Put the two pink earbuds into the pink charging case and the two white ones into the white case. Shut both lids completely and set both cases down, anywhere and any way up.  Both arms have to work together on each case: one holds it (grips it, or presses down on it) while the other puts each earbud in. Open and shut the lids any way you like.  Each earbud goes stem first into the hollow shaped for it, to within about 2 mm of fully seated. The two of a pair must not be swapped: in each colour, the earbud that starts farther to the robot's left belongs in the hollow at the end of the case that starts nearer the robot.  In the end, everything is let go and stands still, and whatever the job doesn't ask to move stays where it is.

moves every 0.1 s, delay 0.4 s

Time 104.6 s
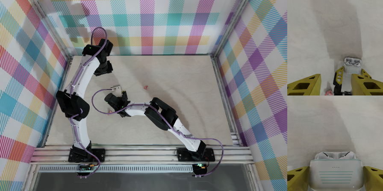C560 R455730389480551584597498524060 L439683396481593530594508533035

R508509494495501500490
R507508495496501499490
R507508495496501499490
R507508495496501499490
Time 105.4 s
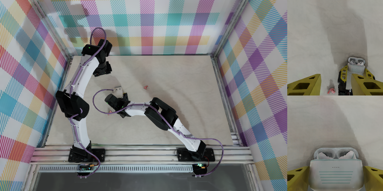C560 R455732388481554582598501522060 L439683395480594528594510534035

R507508496497500498490
R505507497
R503504499
hold
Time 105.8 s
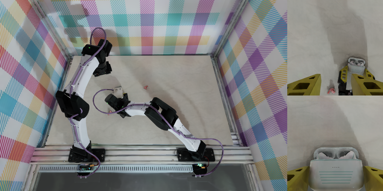C560 R456732387481555581598502522060 L439683395480594528594510534035

hold
hold
hold
R501501501500500499514 L504502500499502500500
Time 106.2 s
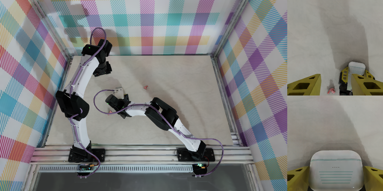C560 R457734386481557580598501522060 L439683395480594528594510534035

R501501500500500499510 L508504501499504500500
R501501500500500499516 L519511503498510499500
R499498501501500501506 L529517504497516498500
R500493498 L547527507496525496500
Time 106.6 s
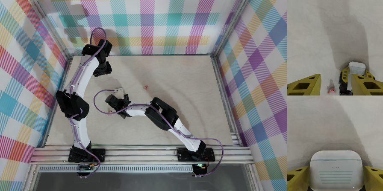C560 R457734386481557580598501522060 L439684395480594528594510534035

R500488495 L561534512497532494500
R504479489501499499500 L574543517497539493500
R506470484501498497500 L584550520497545492500
R514466481500494491500 L590553522498549490500
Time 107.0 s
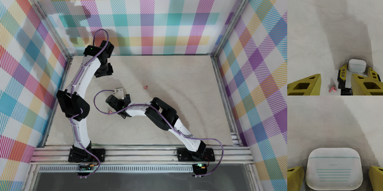C560 R458734386482558580598500522076 L443686393483595526597511523035

R520465482499491485500 L592553521499551489500
R536470483496485474500 L588547519501549489500
R547478483493479466500 L584539519503546488500
R561486480488472459500 L575527519505540487500
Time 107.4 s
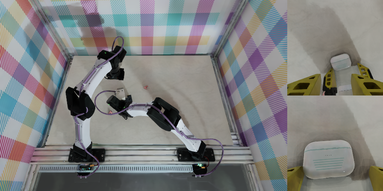C560 R462731381484561578597495523076 L464700395497597524598508484035

R570490480484467455500 L566520518505535487500
R575494479481463456500 L551520514505527489500
R575496476478460458500 L540523511504521491500
R575501473475456462500 L528522506503514493500
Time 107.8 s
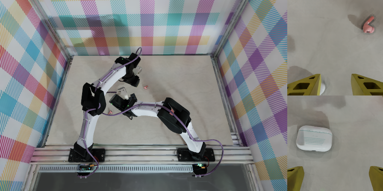C560 R474723374489570570587472541076 L486716398512598518582500443035

R573503471472454466500 L522520506502510494500
R573506470471452473500 L517515504501507494500
R571508469469451478500 L515513503500505495500
R567510469470451486500 L514513501500504495500
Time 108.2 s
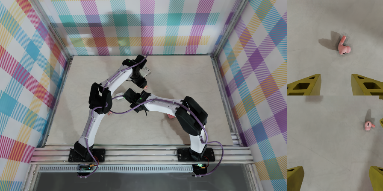C560 R499720367501586551553456573076 L496722401521596517569498428035

R562510470470452491500 L513512501499504496500
R550510472474457497500 L513511501499504496500
R539508476478461501500 L513508501500504496500
R524506481483469503500 L512506502500503496500
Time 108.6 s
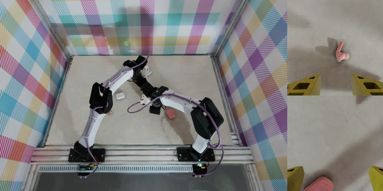C560 R525721360507596525511474596076 L497723401522596518567498426035

R514503485488476504500 L510501502501502496500
R504501490492484504500 L506499502
R499500492495489503500 L503498502
R498499494496493503500
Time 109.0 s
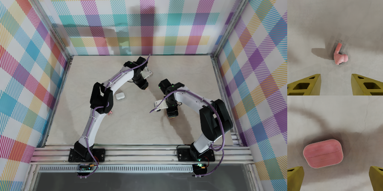C560 R541724354505600504479497598076 L498726401524596516566496425035

R498499495497496502500
R499499495497497502500
R499499496497498502500
R499499496
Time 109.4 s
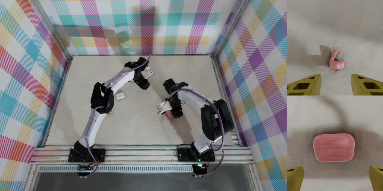C560 R543725352503600500467501594076 L500726401527595516565495424035

R499499498
hold
hold
R500499502
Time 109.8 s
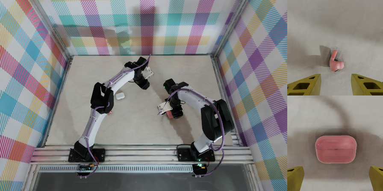C560 R542725351502600498465502594076 L500726401527595516565495424035

R500499502
R500499502
R499499502
R499499502
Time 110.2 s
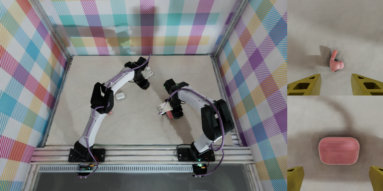C560 R542725350501600497465503594076 L500726401527595516565495424035

R499499502
R499499502
R499499502
R499499502
R499499502
R499499502
R499499502
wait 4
L500503500
L500505499
L501510499500498501500
L503515500
L505516502
L507518503
L506519502
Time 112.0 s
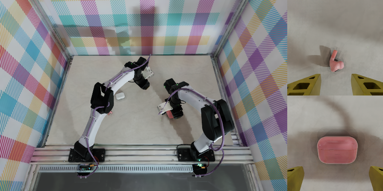C560 R542724351501600498465503594076 L500727401527595516565495424035

L505519502
L503516501
L503513501
L503511501
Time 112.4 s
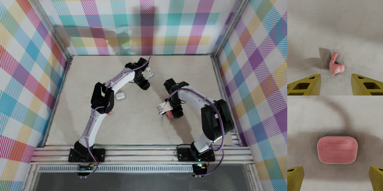C560 R542724351501600498465503594076 L501729402527595517565495424035

L502512500
L502513500
L502514499
L501514499499498501496
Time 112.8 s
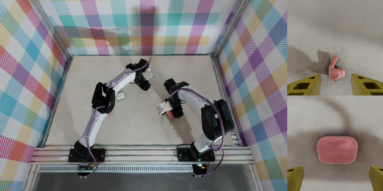C560 R542724351501600498465503594076 L502730402527595517565495424035

L501514498
L501513498
L501512498
L501512499
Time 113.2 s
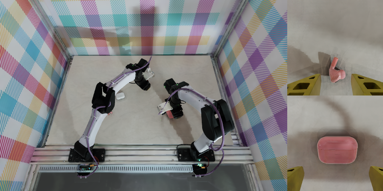C560 R542724351501600498465503594076 L502730402528595517565495424034

L501511499
L501508499
L500504499500500500495
L500499500500500500495
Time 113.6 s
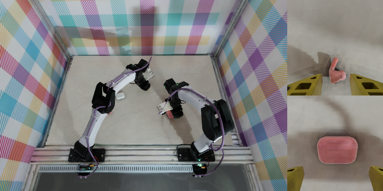C560 R542724351501600498465503594076 L502732402527595517565495424032

L500497501500500500494
L500497500500500500494
L500497500500500500494
L500497500500500500494
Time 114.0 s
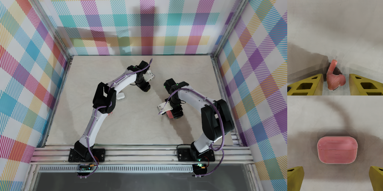C560 R542724351501600498465503594076 L502734402526595517566495425027

L500497500500500500494
L500497500500500500494
L500497500500500500495
L500497500500500500507
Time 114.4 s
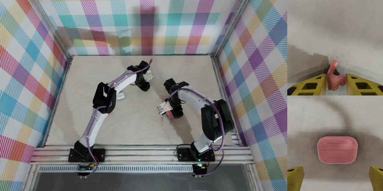C560 R542724351501600498465503594076 L502734402526595517566495425020

L500497500
L500497500
hold
hold
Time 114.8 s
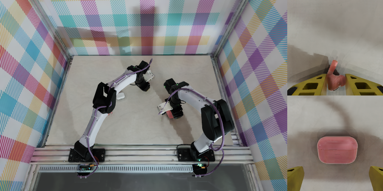C560 R542724351501600498465503594076 L502734402526595517566495425020

hold
hold
hold
hold
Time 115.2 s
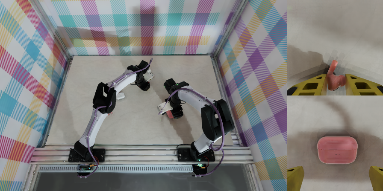C560 R542724351501600498465503594076 L502734402526595517566495425020

hold
L500495500
L500491500
L498482499500502500500
L496475497500504500500
L488475491499511501500
L481477486499517502500
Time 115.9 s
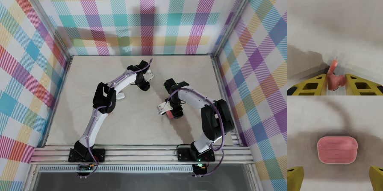C560 R542724351501600498465503594076 L502733402526595517566495425020

L471480477499527501500
L462479472499534499500
L455478469500540495500
L456477470502544492500
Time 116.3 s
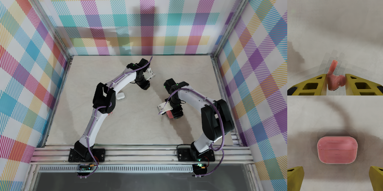C560 R542724351501600498465503594076 L501730401524596514562496421020

L464480471503542490500
L472483472503539489500
L483491476503532490500
L489498480502525490500
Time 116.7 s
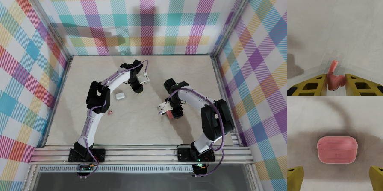C560 R542724351501600498465503594076 L487729393525597502536493407020

L495502485502517492500
L499504492503511492500
L502502498504507492500
L503501501504505492500
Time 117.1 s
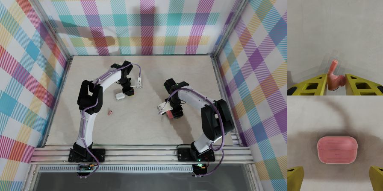C560 R542724351501600498465503594076 L479730387529595493507491401020

L502499501504503493500
L501501500503503494500
L501501500503503495500
L501501500502503495500
